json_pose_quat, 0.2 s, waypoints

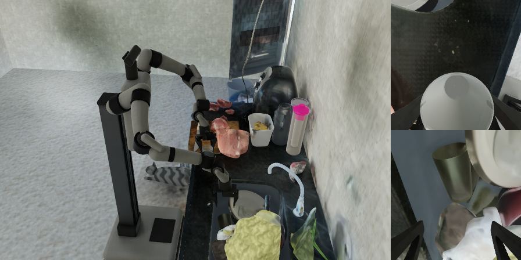R 499 -411 168, 8 -21 -97, 100 1 8, 74. L 385 -116 240, 17 -43 -89, -93 -37 0, 54. Camera 504 -1525 1339, -10 82 -56, 99 13 0
{"right": {"position": [0.499, -0.411, 0.168], "rotation": [0.103, 0.700, 0.705, -0.046], "gripper": 0.074}, "left": {"position": [0.385, -0.116, 0.240], "rotation": [0.135, 0.805, -0.544, 0.195], "gripper": 0.054}}

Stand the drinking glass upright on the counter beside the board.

{"right": {"position": [0.502, -0.412, 0.165], "rotation": [0.105, 0.698, 0.707, -0.040], "gripper": 0.075}, "left": {"position": [0.387, -0.120, 0.224], "rotation": [0.135, 0.804, -0.542, 0.205], "gripper": 0.013}}
